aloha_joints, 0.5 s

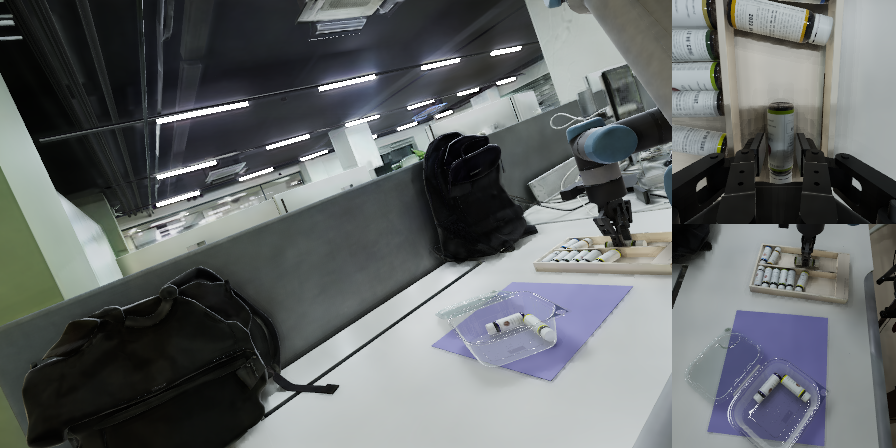R joints -236 -57 110 -143 -90 -50, 432 -390 31, 0 1 -100, -9 -100 -1, 28. Camera 65 562 384, 86 -50 -7, -49 -79 -37
[-4.111, -0.991, 1.919, -2.496, -1.569, -0.878, 0.33]

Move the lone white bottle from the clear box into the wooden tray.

[-4.110, -1.049, 1.907, -2.425, -1.569, -0.877, 0.45]
